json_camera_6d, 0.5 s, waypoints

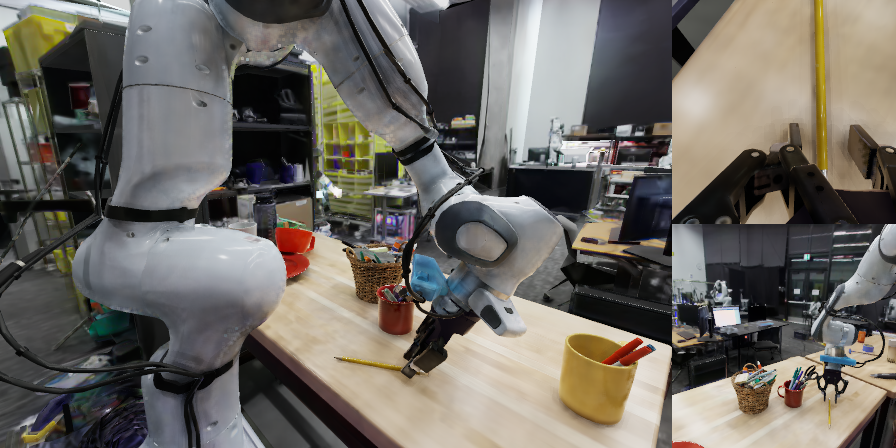R 134 252 591, -50 80 34, 28 -22 93, 37. Camera 409, 0 -97 -24
{"arm": {"position": [0.134, 0.252, 0.591], "rotation": [-0.823, -0.557, 0.109, 0.276, -0.225, 0.935], "gripper": 0.037}}

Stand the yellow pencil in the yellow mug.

{"arm": {"position": [0.137, 0.256, 0.591], "rotation": [-0.833, -0.542, 0.117, 0.280, -0.230, 0.932], "gripper": 0.036}}
